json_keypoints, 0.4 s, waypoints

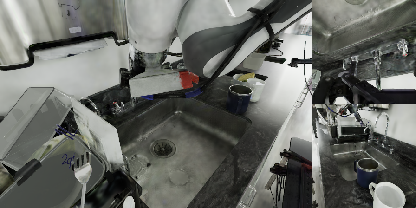R 640 158 195, 45 -35 -82, 61 79 0, 88. Camera 310 518 441, 53 -66 -53, -80 -60 -4
{"arm": {"points": [585.7, 200.3, 293.1, 606.8, 115.0, 195.1, 673.0, 200.8, 194.5]}}

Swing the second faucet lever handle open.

{"done": true}
